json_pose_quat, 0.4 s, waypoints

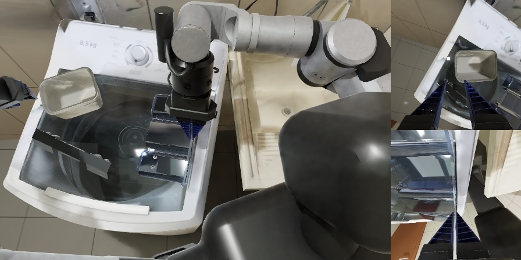R 298 90 380, -28 10 -95, -51 -86 6, 7. L 495 455 448, 45 -17 -88, -1 -98 19, 46. Camera 65 175 988, 37 -15 -92, -34 -94 2
{"right": {"position": [0.298, 0.090, 0.380], "rotation": [0.011, -0.952, 0.265, 0.150], "gripper": 0.007}, "left": {"position": [0.495, 0.455, 0.448], "rotation": [0.092, 0.969, 0.017, 0.229], "gripper": 0.046}}

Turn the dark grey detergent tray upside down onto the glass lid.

{"right": {"position": [0.302, 0.087, 0.390], "rotation": [0.011, -0.952, 0.266, 0.150], "gripper": 0.042}, "left": {"position": [0.513, 0.448, 0.418], "rotation": [0.091, 0.969, 0.018, 0.229]}}
